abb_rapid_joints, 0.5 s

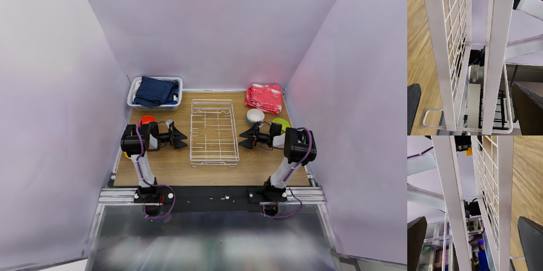R joints -11 106 37 23 -78 46, 303 -184 90, 32 94 -15, -8 -13 -99, 85. L joints 2 117 36 53 81 -64, 298 144 79, 17 -98 -8, 3 -7 100, 85. Camera -165 49 952, 49 -1 -87, -1 -100 1
T_ROB_R: MoveAbsJ [-10.5,106.1,36.6,23.1,-78.2,45.9], vmax, fine, tool0;
T_ROB_R: g_MoveTo 85.1;
T_ROB_L: MoveAbsJ [2.3,116.5,36.3,53.1,81.1,-63.9], vmax, fine, tool0;
T_ROB_L: g_MoveTo 85.1;

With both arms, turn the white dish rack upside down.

T_ROB_R: MoveAbsJ [-10.4,112.2,32.7,41.6,-82.0,53.2], vmax, fine, tool0;
T_ROB_R: g_MoveTo 85.4;
T_ROB_L: g_MoveTo 85.4;
